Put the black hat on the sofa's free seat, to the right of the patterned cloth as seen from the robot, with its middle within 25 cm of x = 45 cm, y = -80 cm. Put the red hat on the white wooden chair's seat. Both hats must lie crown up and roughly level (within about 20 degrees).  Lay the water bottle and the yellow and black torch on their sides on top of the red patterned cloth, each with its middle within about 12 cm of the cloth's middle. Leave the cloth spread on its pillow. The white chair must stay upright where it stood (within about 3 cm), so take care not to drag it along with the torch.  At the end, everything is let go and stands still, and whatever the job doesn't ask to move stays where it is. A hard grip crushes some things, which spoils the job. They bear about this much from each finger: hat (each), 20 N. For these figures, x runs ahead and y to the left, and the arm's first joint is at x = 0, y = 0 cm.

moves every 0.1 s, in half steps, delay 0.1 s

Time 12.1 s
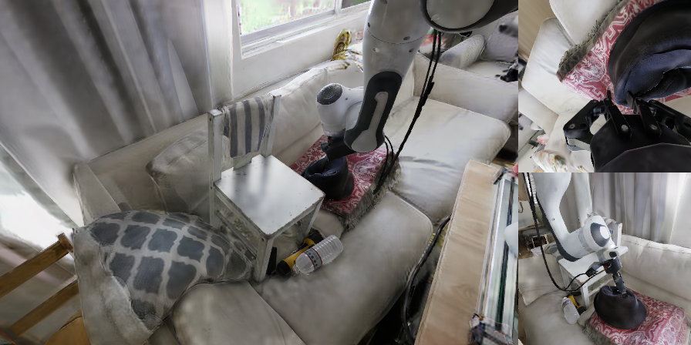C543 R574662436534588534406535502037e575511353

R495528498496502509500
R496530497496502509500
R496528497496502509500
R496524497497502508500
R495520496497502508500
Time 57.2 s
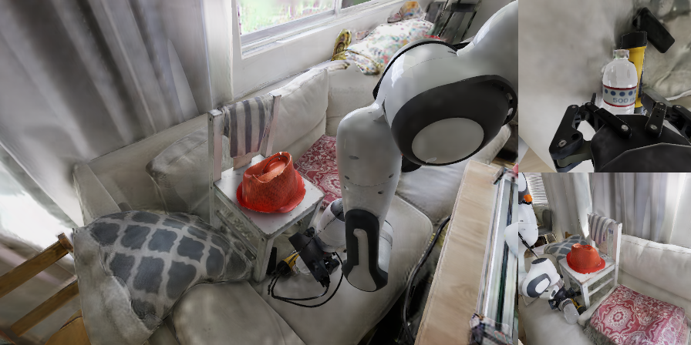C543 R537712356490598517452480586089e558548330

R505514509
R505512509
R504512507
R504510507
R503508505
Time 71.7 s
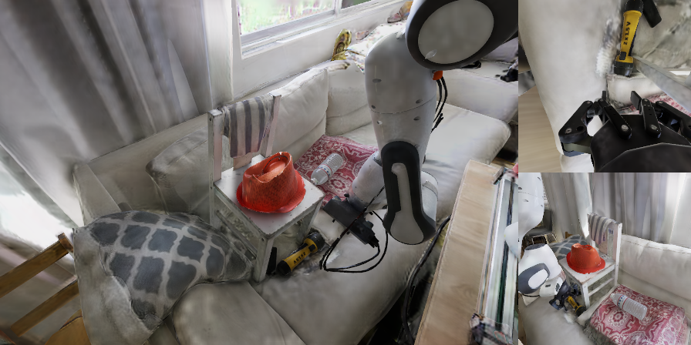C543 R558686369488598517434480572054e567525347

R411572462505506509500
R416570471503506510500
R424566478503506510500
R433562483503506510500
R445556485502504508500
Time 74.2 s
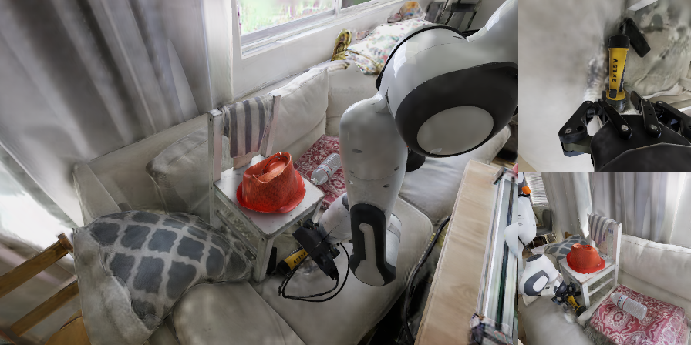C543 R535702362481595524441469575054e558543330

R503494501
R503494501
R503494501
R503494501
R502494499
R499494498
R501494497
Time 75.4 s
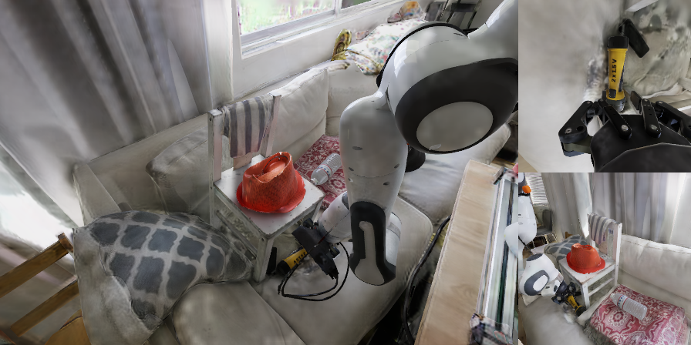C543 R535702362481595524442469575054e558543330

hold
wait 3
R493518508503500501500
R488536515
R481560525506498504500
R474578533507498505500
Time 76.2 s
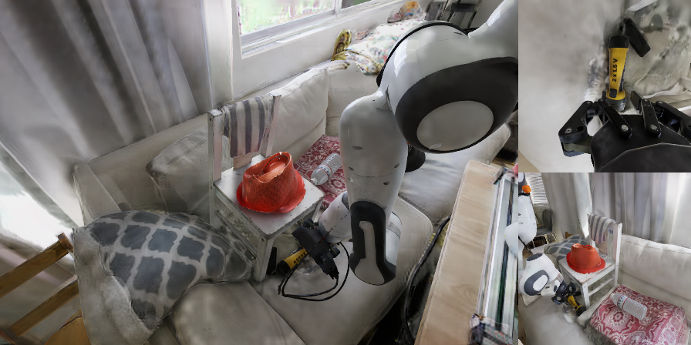C543 R534703362481595523442470576054e558544331

R481574532507498505500
R481576532506498504500
R482572531506498504500
R479566529505498504500
R479556529
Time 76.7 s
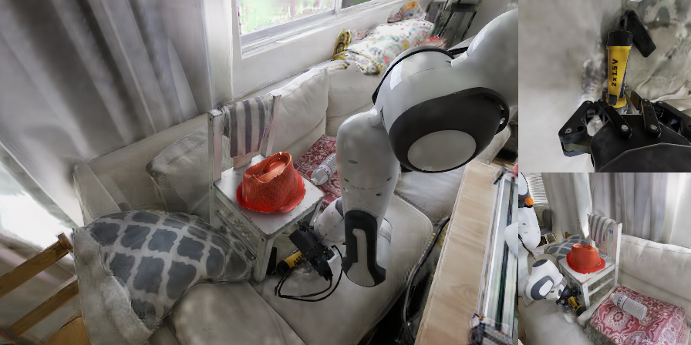C543 R532712366481595525442469575054e559552331

R481548528
R481542528
R481538525
R486534521
R489536514
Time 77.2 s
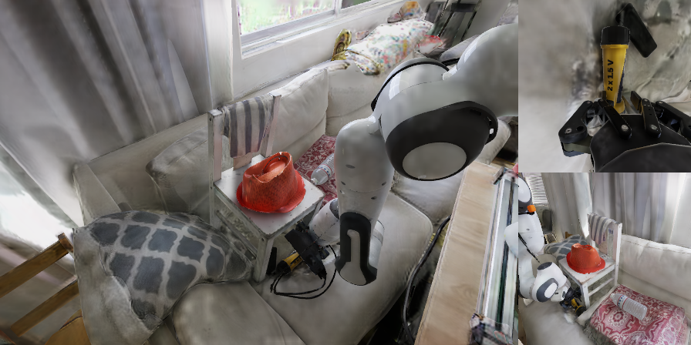C543 R529715369480595525443468576054e560557333

R493538513504496500500
R493544513504496500500
R493542513504496500500
R493540513505496502500
R493540513505496502500
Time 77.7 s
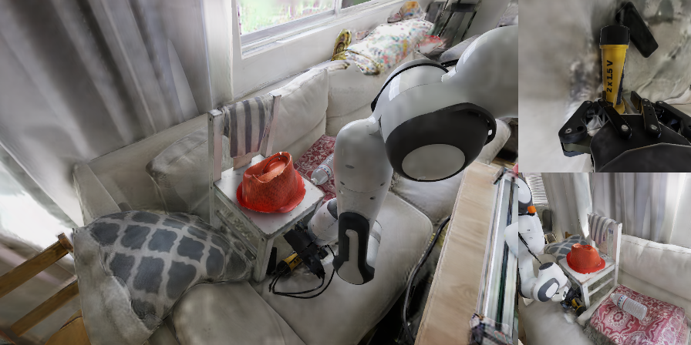C543 R529716369481595524443469576055e560558333

R493538513506496504500
R493538513506496504500
R493538513506496504500
R493538513506496504500
R492532515506496504500
R491524514506496504500
R490518512505496502500
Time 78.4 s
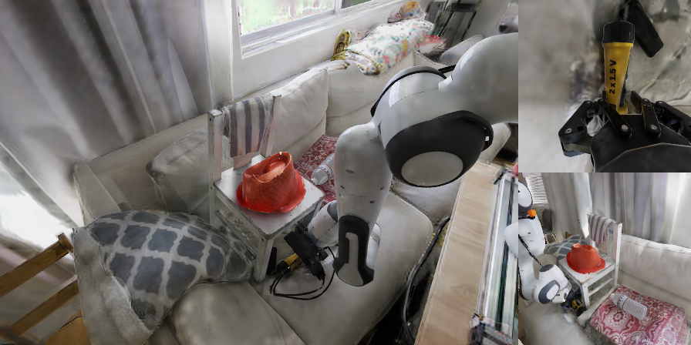C543 R529719369481595524442469576055e561560333

R490518512505496502500
R490518512505496502500
R490518512504498503500
R490518512
R490518512
R490518512
R490518512
R490518512
R490518512
R494508510504498503493
R495498507504498503493
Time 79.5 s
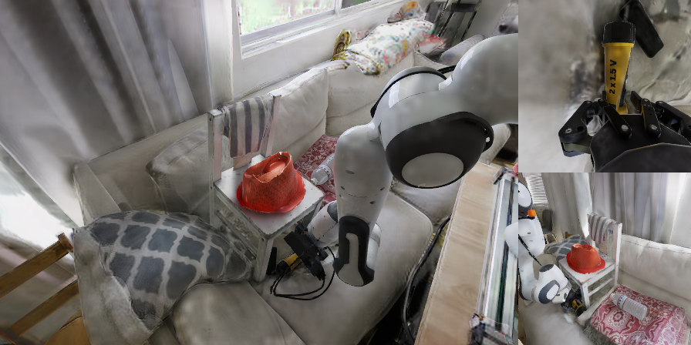C543 R529719369481595525442469575053e561560332

R494506510504498503495
R489512514505498504500
R488516515505498504500
R488520515505498504500
R489520514505498504500
R489520514505498504500
R489520514505498504460
R491520514505498504460
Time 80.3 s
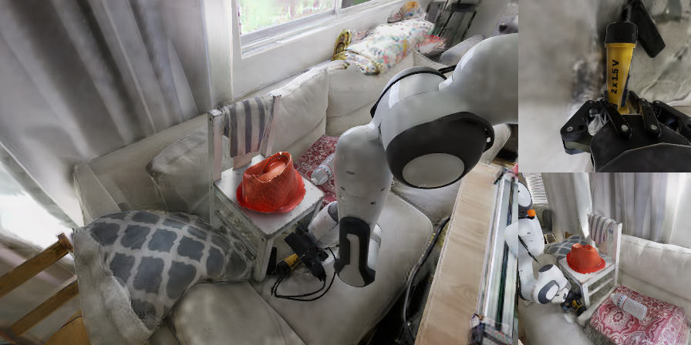C543 R530719368481595524442469575046e561560332

R491514514505498504460e504526494
R488514515505498504460
R492494511505498504460
R496476506505500504460
R506452495505500504490
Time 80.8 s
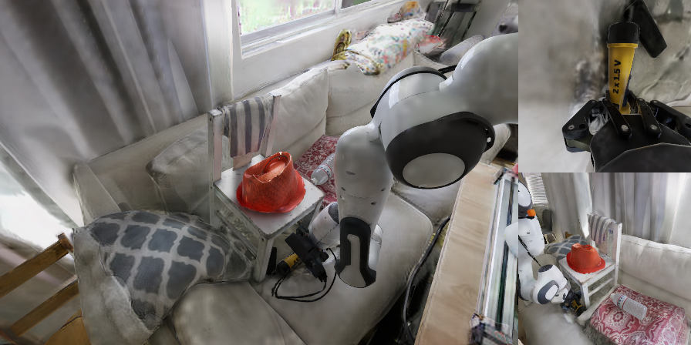C543 R530719368481595524441469575041e560559331

R516428483505500504490
R527408468504500503490
R538396456501500497490
R545388448499502494490
R548384444496504493490
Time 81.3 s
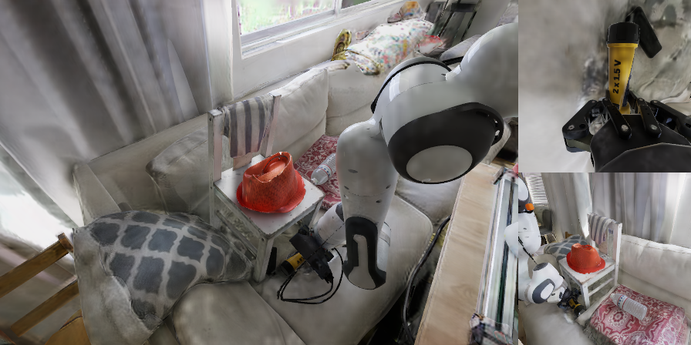C543 R534712364481595525439469573041e559552330

R553374450494502492490
R559366456492500493490
R569356467490496494490
R575350475487490493490
R582362498488490495490
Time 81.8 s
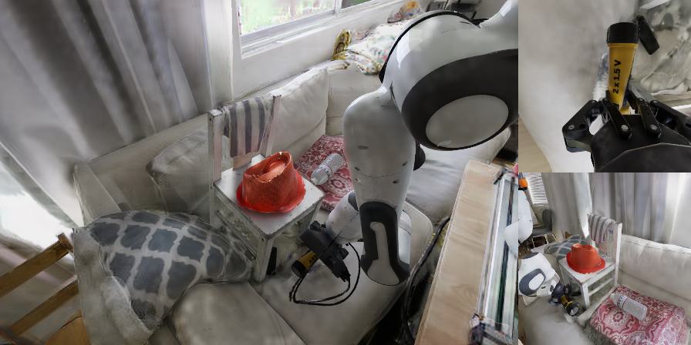C543 R543696357486597521436475573041e559536330

R584378520489490497490
R574398530490490498490
R569418543493492499490
R564434550494492501490
R557444550496494502490
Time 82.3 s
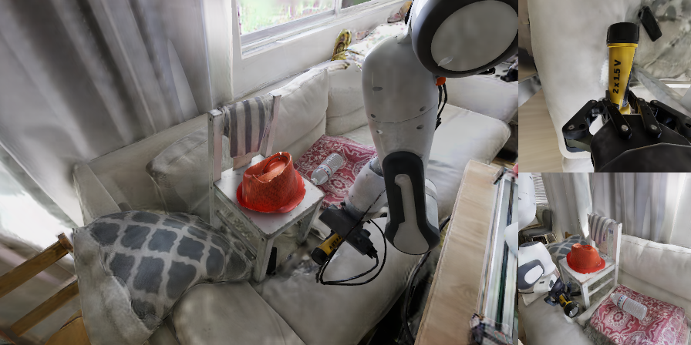C543 R558684364489598514431482571041e566522343

R554452553497494504490
R552456559497494504490
R544460556497494504490
R544460563497494504490
R542462568498494501490
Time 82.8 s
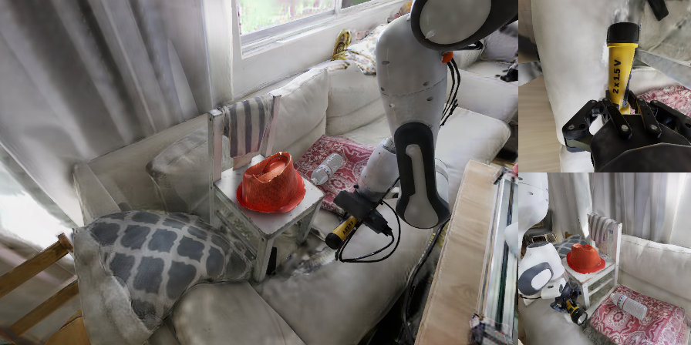C543 R568682374490599512430485569041e573520355

R536464565498494501490
R531466574497494499490
R526466581496492500490
R522468578497494499490
R518468587
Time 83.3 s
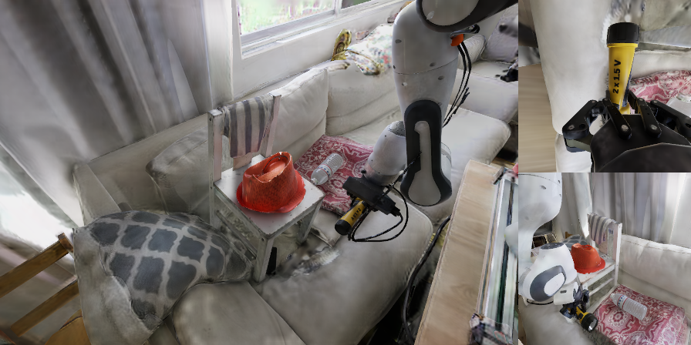C543 R577681387491599509427487568041e584517366

R514468589498496501490
R508470581e579466540
R498472584
R492472590
R487474583499496503490
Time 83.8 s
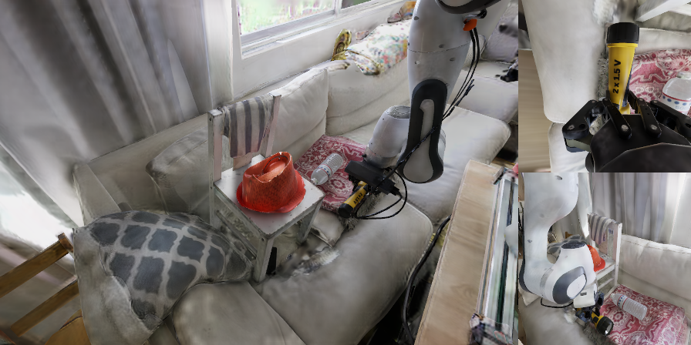C543 R583681403493599508427489567041e597515376

R482474588
R481476591
R480478584
R482496574499496503490
R483512558
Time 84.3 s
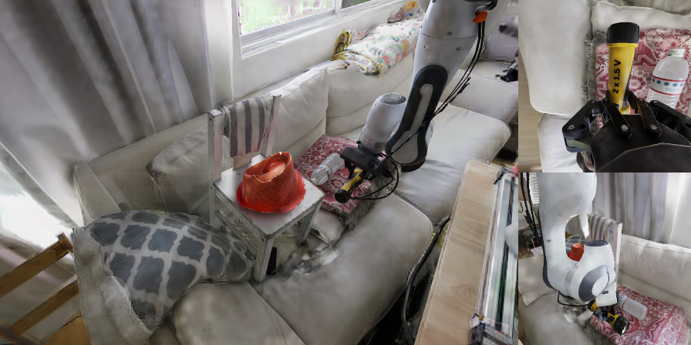C543 R584680419493599507426490567041e609516382

R481526546
R478532536
R477528525
R479526515
R481524507
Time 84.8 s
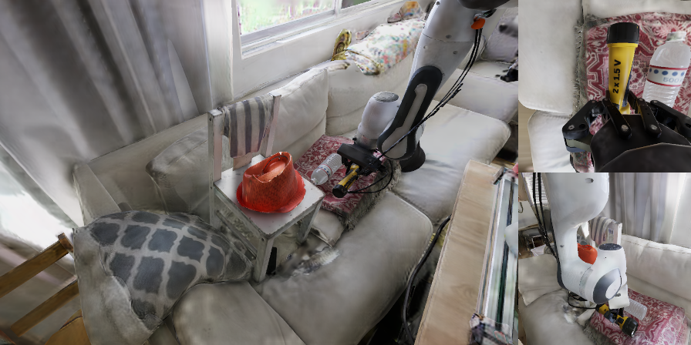C543 R583684428493600507425490566041e614521385

R484522504
R485518501
R486518498
R487520497
R487520497
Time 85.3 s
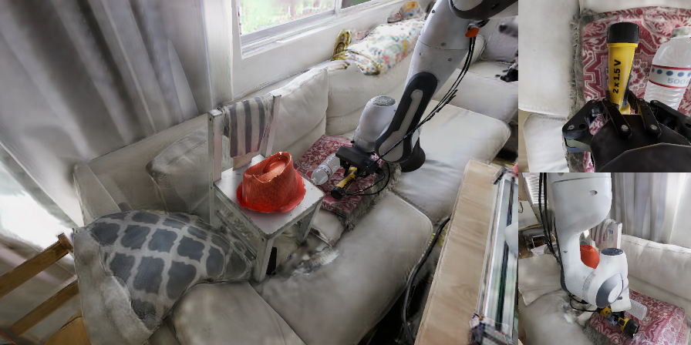C543 R583688429493599507425490566041e614524386

R487518497
R487514497
R489512497
R489512497
R489512497
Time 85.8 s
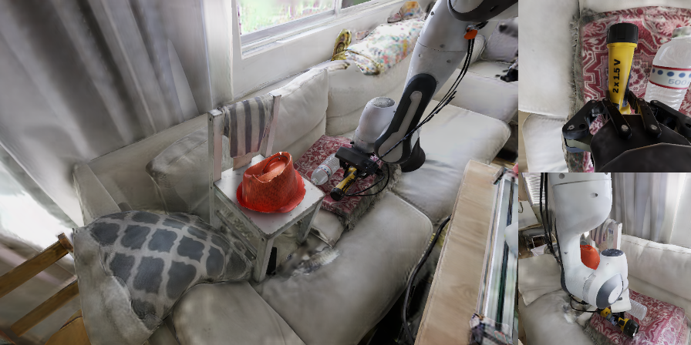C543 R583688429493599507425490566041e614525386

R489510497
R489510497
R489510497
R489510497
R489508497
R489508497
R489508497
R489508497
R489508497
R489508497
R496502497
R501496497
R503496496499498503523
R501494497500498500523
R501494497500498500523
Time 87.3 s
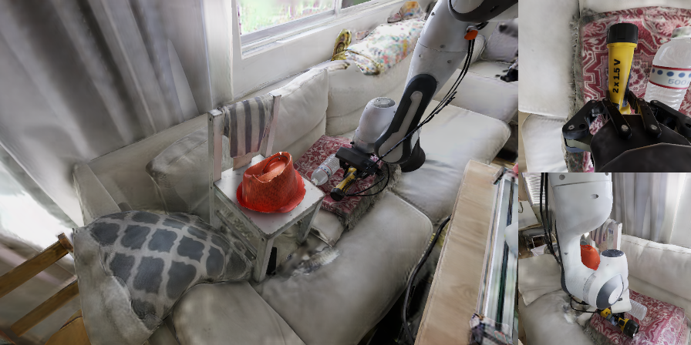C543 R583689429492599507425490565049e615526387

R501492497500500500516
R499470498500500500506
R499446498
R501408497
R502374495
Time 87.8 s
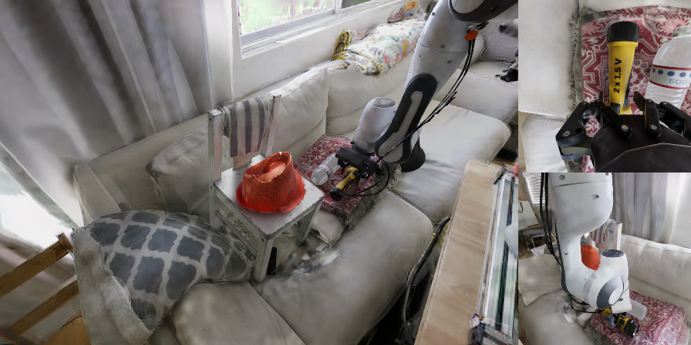C543 R582687430492599508425489565065e616523386

R506342486497500499524
R511324478496498497524
R517358471496498497521
R518356466498498496511
R518354461
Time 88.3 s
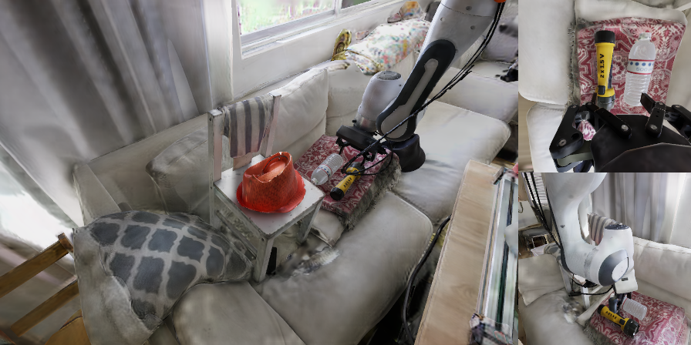C543 R581667433490599508426487566088e622508382

R515364459
R517372462
R518406464
R518438464
R513464464
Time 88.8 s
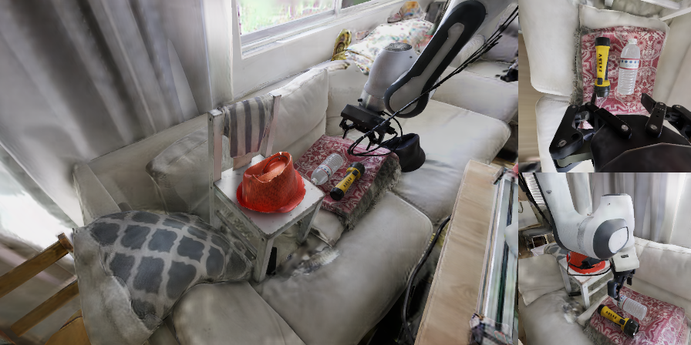C543 R581649433491599509425487565089e628494375

R509478466
R507480470
R506480477
R505480484
R505486493
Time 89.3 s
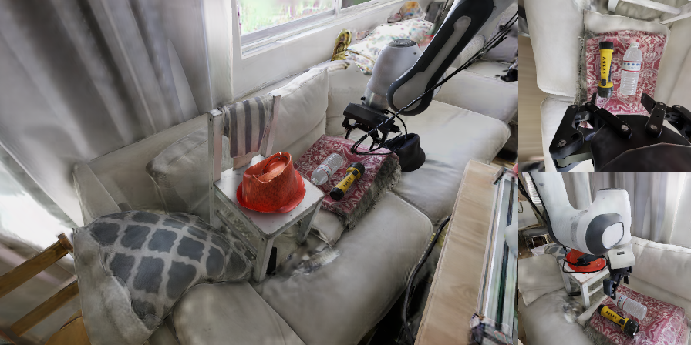C543 R582646429491599507425489565089e628491373

R503492496
hold
R499504503
R497506504
R497506504
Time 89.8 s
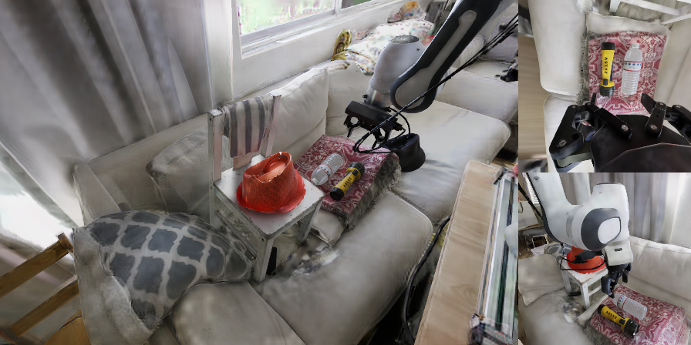C543 R583645428492599507425489565089e629489371

R497506504
R497506504
R497506504
R497506504
R497506504
R497506504
R497506504
R496506506
R496504506
R498502505
R500502504
hold
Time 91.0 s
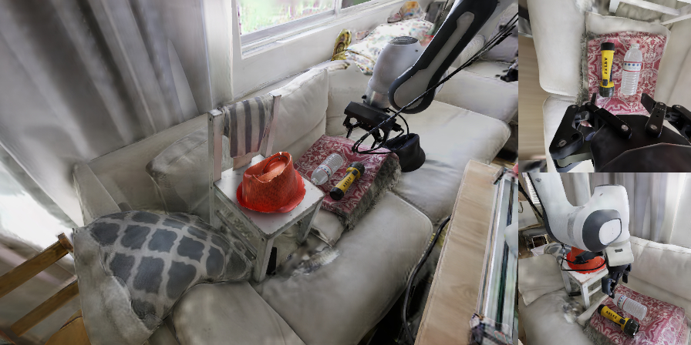C543 R583645428492599507425489565089e628489372

hold
hold
hold
hold
hold
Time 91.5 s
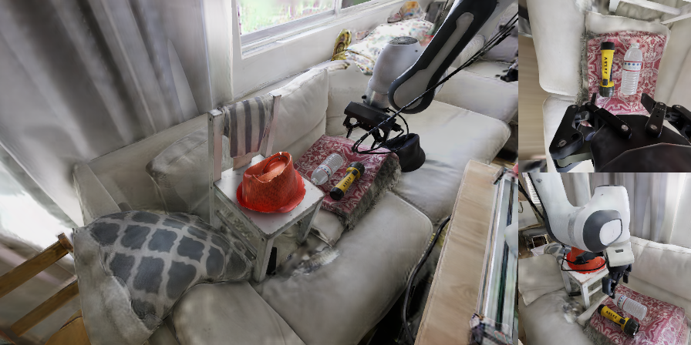C543 R583646428492599507425489565089e628490372

done
